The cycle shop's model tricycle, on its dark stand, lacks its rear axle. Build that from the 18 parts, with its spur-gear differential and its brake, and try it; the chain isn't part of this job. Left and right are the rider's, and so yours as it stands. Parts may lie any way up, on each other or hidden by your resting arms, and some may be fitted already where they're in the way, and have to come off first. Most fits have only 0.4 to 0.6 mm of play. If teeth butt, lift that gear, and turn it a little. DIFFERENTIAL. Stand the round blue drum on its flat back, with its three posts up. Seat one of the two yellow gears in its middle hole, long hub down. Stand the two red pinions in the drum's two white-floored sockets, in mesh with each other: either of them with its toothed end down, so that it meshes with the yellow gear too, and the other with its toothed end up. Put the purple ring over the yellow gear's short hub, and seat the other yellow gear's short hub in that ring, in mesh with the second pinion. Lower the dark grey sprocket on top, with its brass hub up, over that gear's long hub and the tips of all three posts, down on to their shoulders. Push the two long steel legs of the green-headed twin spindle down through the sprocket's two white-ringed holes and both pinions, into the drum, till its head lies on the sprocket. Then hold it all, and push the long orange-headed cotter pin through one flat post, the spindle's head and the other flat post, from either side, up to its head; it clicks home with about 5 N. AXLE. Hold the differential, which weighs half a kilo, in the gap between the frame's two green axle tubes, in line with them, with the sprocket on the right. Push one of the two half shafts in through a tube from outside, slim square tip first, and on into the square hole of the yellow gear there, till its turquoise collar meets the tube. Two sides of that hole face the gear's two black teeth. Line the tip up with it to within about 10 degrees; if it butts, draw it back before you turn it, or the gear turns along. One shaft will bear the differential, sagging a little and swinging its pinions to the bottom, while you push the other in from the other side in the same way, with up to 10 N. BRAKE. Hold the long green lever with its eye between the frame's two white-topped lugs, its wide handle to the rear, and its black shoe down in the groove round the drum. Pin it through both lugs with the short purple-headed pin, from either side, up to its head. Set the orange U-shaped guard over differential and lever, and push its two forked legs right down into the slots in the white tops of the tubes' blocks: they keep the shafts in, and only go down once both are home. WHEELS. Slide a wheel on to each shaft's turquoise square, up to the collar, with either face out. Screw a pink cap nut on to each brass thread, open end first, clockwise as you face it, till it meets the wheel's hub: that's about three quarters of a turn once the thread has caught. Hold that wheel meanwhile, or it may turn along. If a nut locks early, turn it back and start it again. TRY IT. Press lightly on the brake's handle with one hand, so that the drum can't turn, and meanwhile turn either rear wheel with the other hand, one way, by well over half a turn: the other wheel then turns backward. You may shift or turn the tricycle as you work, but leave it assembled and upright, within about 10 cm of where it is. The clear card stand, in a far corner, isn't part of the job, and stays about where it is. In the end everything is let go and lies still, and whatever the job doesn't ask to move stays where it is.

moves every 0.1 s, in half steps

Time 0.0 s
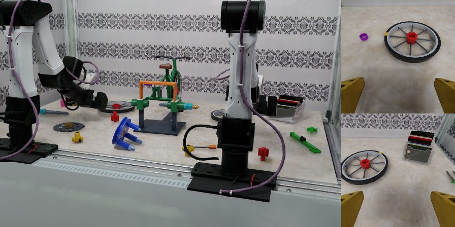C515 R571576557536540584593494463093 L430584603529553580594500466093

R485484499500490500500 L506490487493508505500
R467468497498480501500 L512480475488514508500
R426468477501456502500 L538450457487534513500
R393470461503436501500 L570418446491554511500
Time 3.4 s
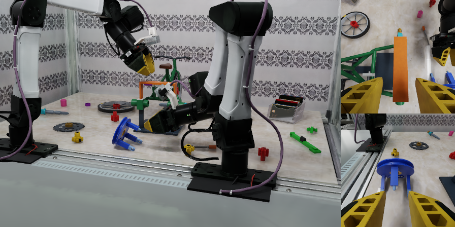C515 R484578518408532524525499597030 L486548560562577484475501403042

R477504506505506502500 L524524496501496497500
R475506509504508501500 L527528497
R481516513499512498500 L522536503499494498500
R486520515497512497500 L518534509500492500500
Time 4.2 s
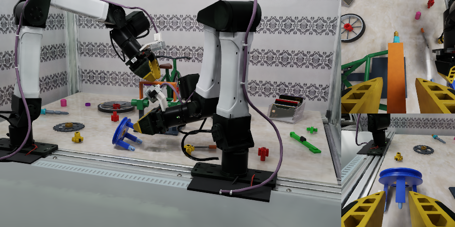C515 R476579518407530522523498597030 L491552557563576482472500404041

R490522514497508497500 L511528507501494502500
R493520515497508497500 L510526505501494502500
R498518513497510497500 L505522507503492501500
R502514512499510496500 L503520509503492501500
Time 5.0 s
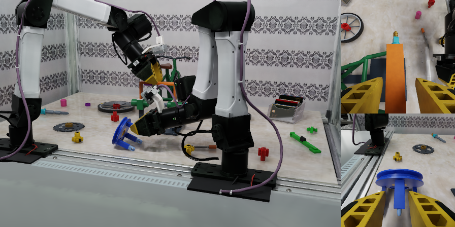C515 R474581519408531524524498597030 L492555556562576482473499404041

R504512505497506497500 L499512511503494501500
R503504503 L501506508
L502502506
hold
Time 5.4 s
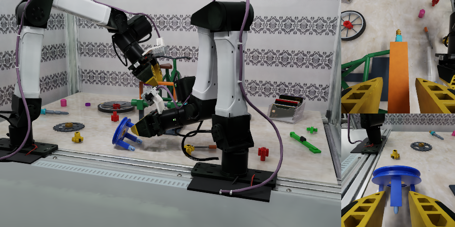C515 R474582520409532526527499596030 L492556557563576484475500403041

hold
hold
R501502497500498500470 L497500499498500501460
R499500498500498500470 L497500499498500501460
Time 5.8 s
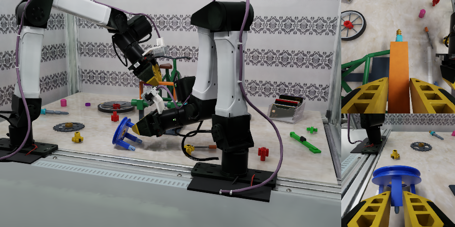C515 R474582520409532526527499596014 L492556557563576484475501403025

R501502497500498500486 L497500499500500500475
R501502497500498500486 L497500499500500500475
R501502497500498500486 L497500499500500500475
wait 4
R499500496
R499500496
R499500496
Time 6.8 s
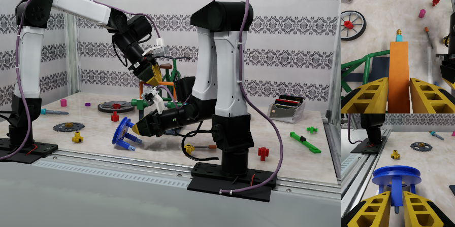C515 R474582520409531525526499596014 L492556557563576484475501403025

hold
hold
hold
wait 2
R501490497495500498490 L497490499499500503490
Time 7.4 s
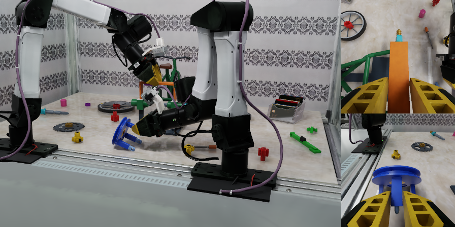C515 R474582520408531525526499597014 L492556557563576484475501403025

R504482494492502496490 L495480498
R504468494494500494490 L495470498
R502458499500500494490 L495458498
R498456507505498490490 L497446499
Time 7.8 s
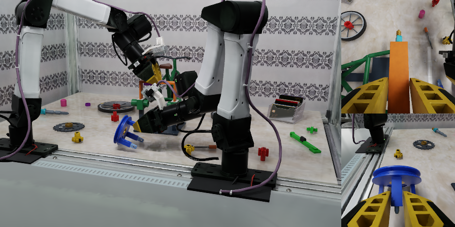C515 R475579518409536523525502597014 L492554557563576484475501403025

R497460510510496486490 L497442499
R497470510512494479490 L498442501
R500478506512492473490 L498442501498498501490
R500484506514492468490 L489448504498492501490
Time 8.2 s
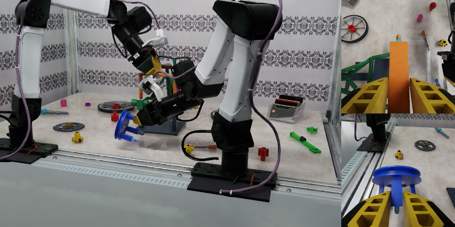C515 R475575518412543520521497598014 L492549557562577484475500403025

R500486506517490462490 L482456508500486500490
R502488506519488457490 L474462509500480500490
R505486507520488455490 L467458509503476497490
R507484508523486450490 L461460509502474495490
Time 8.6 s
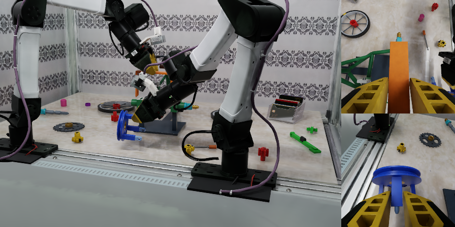C515 R475574518421559516511489599014 L489547557561578487482498402025

R509482507524486447490 L460466512502474495490
R509480507525484445490 L466468518504474494490
R513486506525484443490 L469470521506472494490
R515496507523484439490 L472468522506472492490
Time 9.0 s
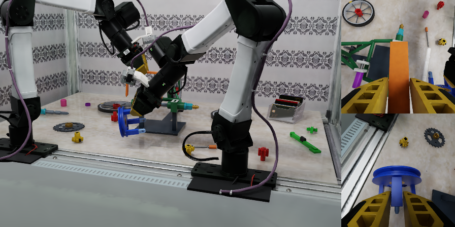C515 R474570519435574516497477597014 L482547556560579493494496400025

R517502507520484436490 L473466526507470491490
R518504509522484435490 L460464531507460491490
R518500511523484437490 L446464534508450493490
R521500512525486436490 L409462536508430493490
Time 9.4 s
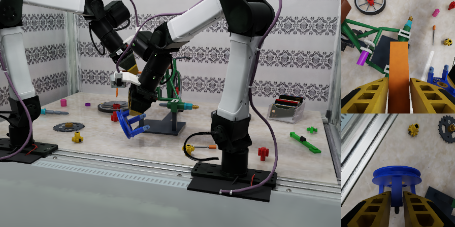C515 R473570519456588516478472594014 L473547557559581504512496401025

R523500511525486436490 L382458539510414492490
R522502514525486436490 L356460542510398492490
R524504513525486436490 L342464546510388492490
R524504515526486436490 L332480547507384495490
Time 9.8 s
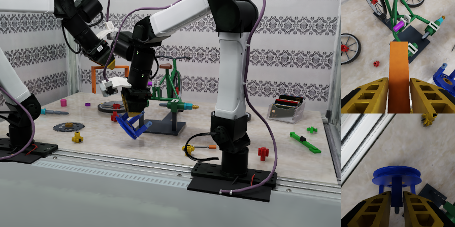C515 R472571519479596520461473588014 L451543561552578534556499417025

R526504514526484436490 L325496546504380499490
R526504514526484436490 L325512546504380499490
R529502515528484435490 L325520546506382498490
R529502515528484433490 L324532548506382498490
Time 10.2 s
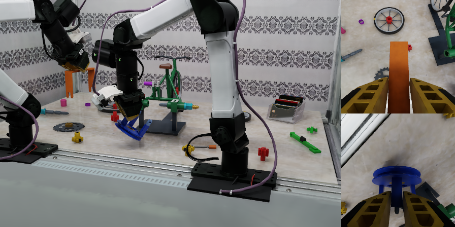C515 R471574519501596527446478581014 L425548566525578557592499462025

R531502517530482433490 L324534548508384497490
R531500517530482433490 L332540546508388499490
R531498517531482430490 L342540544513394500490
R525500517530482435490 L371526543517412500490
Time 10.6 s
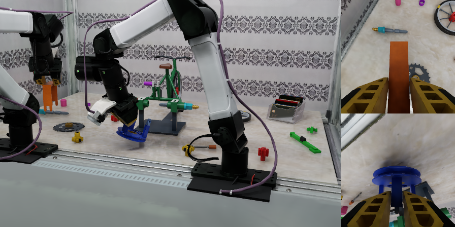C515 R470578519523590536433487573014 L399561570489582557598501518025

R519504517530482439490 L392512544518428502490
R527514516525486449490 L424492543520448504490
R532524514520490459490 L442486541520460504490
R535508515517494471490 L453482535520468504490
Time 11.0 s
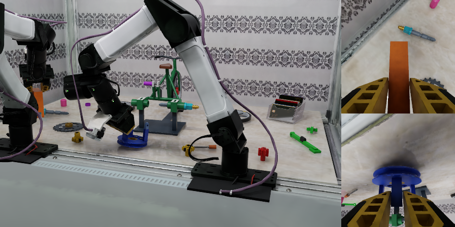C515 R470584519535584542427495569014 L388566572474581552591502542025

R532496514515496476490 L454482531518470504490
R529492511514496478490 L454482531517470507490
R527492510514496480490 L455484528515472506490
R527492512514496480490 L455486528515472506490
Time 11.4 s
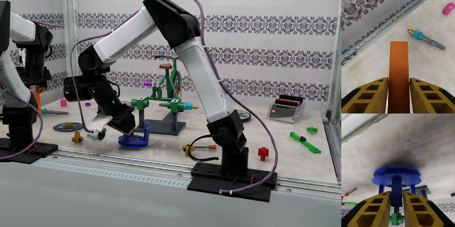C515 R470584520535583543427496568014 L384568574468581550585501552025

R527492510512496481490 L452486527515472506490
R524492509511496482490 L454490526515472507490
R522492507509498484490 L454490526515474507490
R518492504506498487490 L462496526515478507490
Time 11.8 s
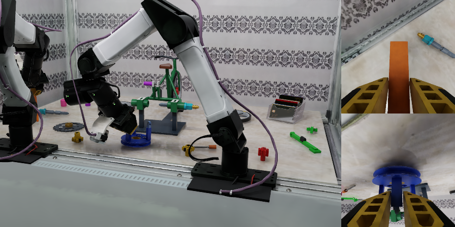C515 R472584521539579547426497567014 L379571575463581546579501561025

R516492503504500492490 L469498526515482507490
R511494501 L477504521513488508490
R504496501 L479506518511490507490
L481494519511492509490
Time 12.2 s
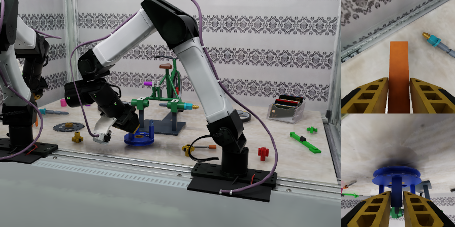C515 R474583521542577548426499567014 L378575575462580546578501563025

L482488517511492507490
L483488512508492506490
L484486510506492506490
L486486509506494504490
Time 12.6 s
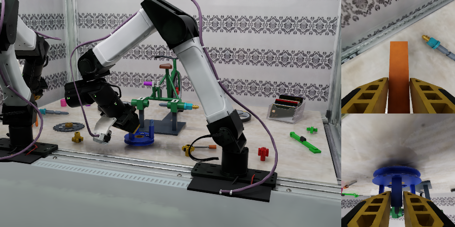C515 R474583521542577548426499567014 L377575576461579547577500564025

L486486509506494504490
L486486509504494505490
L490486508504496505490
L493486509506496504490
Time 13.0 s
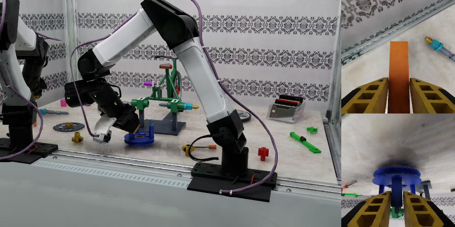C515 R474583521542577548426499567014 L376575576459578546576501565025

L496486508
L498488507
L501488508
L501490508
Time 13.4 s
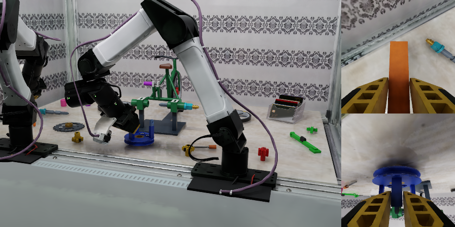C515 R474583521542577548426499567014 L375575576457577546575502566025

L503490508
L502490506
L502492506
L501494504
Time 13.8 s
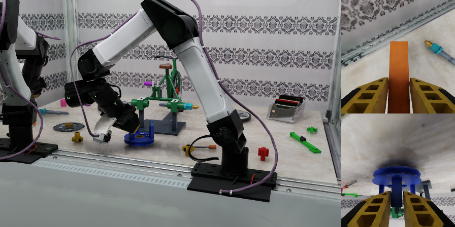C515 R474583521542577548426499567014 L375574577457577547575501566025

L501496502
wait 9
R498502501 L503504501
R496508501 L503508501
R496512501 L501510502
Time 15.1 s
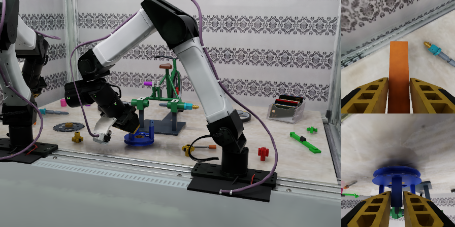C515 R474583521542577548426499567014 L375573577457576548575500566025

R496518501 L500514500
R498522501 L499520498497500499490
R498526501 L500526494
R502524499 L499526492493500498490
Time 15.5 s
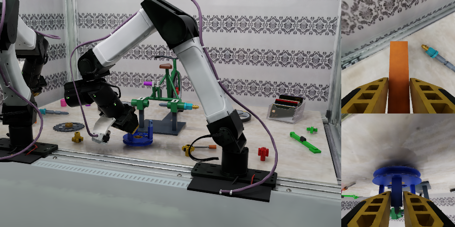C515 R473584521540578548426497567014 L375573579457575550575498566025

R504524499 L502528489493502498490
R506524498 L502530487491502499490
R508522497 L502530487491502499490
R508522497498500494490 L502530487490502497490
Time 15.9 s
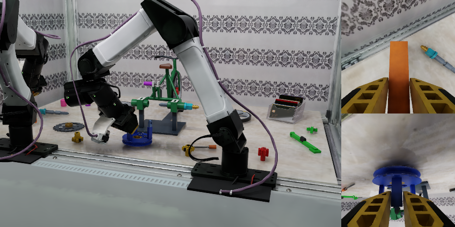C515 R473584521540578548426496567014 L375573579457575551575498566025

R508524497498500494490 L504532486490502497490
R508522497498500494490 L502528487490502497490
R508520497498500494490 L503522490493502498490
R506516498 L502512495
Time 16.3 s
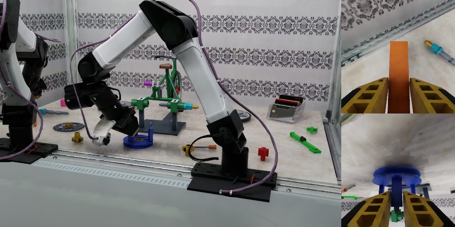C515 R473586521541578548426498567014 L375576577458577548575500566025

R504508499 L502506499
R502508499 L502504499
R502508499 L502504499
R501506497 L501504497
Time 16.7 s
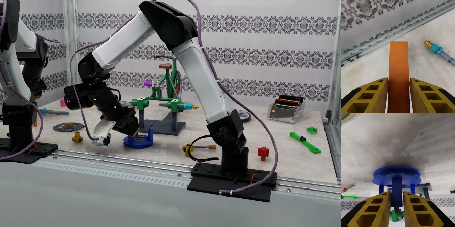C515 R473586521541577549426498567014 L375576577458576549575499566025

R501506497 L501504497
R501506497 L501504497
R501506497 L501504497
R501506497 L501504497
R501506496 L501502497
R501506496 L501502497
R501506497 L501502497
R501506497 L501502497
R501506497
R501506496
R501506496
R501506497
R501504497498500501516 L499502498498500501516
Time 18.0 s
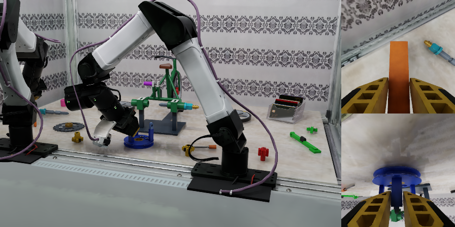C515 R473586521541577549425498567015 L375576578458576549575500566026

R500502500500500500516 L500500500500500500516
R503500497499502498514 L500500500500500500514
R503490497
R489470487499502503500 L496500495498498501500
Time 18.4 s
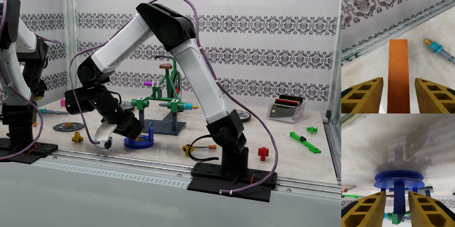C515 R474588521543576548426500567029 L376577577459577548576500565040

R476456474496502506500 L495502487494496502500
R489436462487506517500 L509486478494500502500
R505422452480510528500 L524466473496504501500
R549400445467518545500 L552444491492522501500
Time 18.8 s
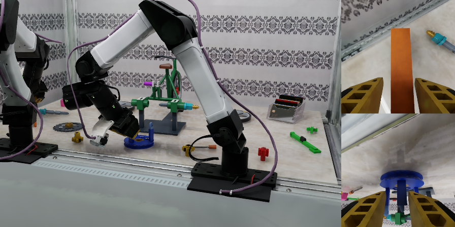C515 R473585516539582541428499569029 L378577574461580545578503563040

R581378440460524561500 L572428513487536500500
R608384446452528574520 L602424543479558501500
R616406449447528580520 L625436556468576500500
R622462454447524580510 L650458554462590500500
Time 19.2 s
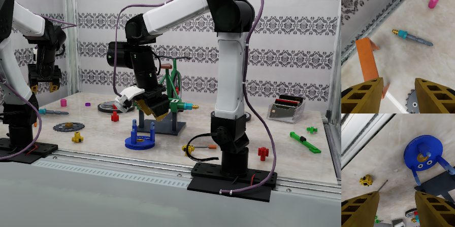C515 R494570510513598517447492584048 L395567582475585546593508536040

R617500459450520581500 L661470548460596501500
R602530475459520578500 L667492531462598500500
R576536495473520575500 L670506521464598500500
R532538500487506561500 L670526502466594499500
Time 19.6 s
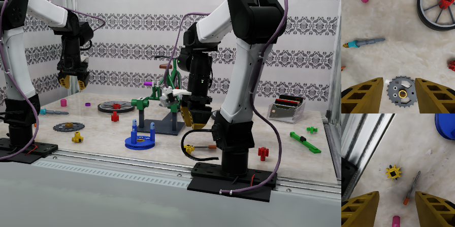C515 R518578505485598491474505596048 L421567588495593535598511486040

R502538499497496547500 L669536494470592498500
R478516503508486535500 L661544487473586497500
R475498513511488526500 L653546483477578493500
R477482521515492518500 L614550486483558493500
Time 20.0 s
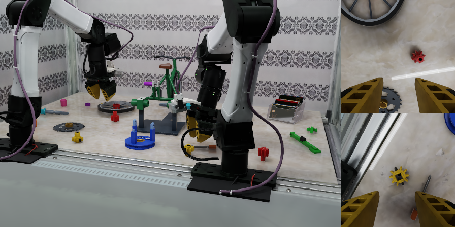C515 R519584503473595487472505596048 L444577586506598518584505446040

R481480517513492514500 L579552490488540496500
R484482514511494513500 L546528499496522495500
R486482513510496511500 L532508508502514493500
R489482512510498509500 L527494510506508492500
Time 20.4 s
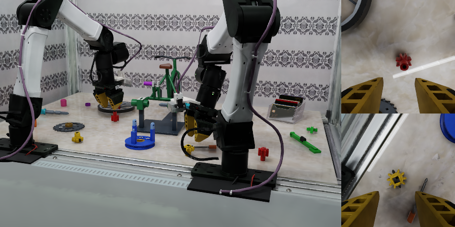C515 R517584504470594487470503595048 L449583584507599512577502437040

R493484511508498506500 L524492509504506492500
R495486510508500504500 L522494507504506492500
R497488510505500502500 L521494505502506495500
R499492509 L519494506502504495500
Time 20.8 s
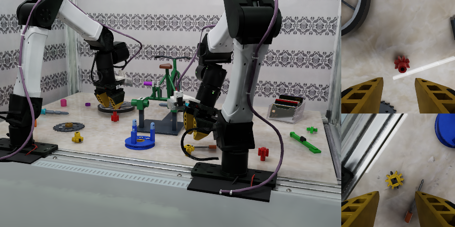C515 R516582505467594490469500595048 L450583584509599513576501435040

R500494506 L515494506
L509496507
L505496507
L501498504
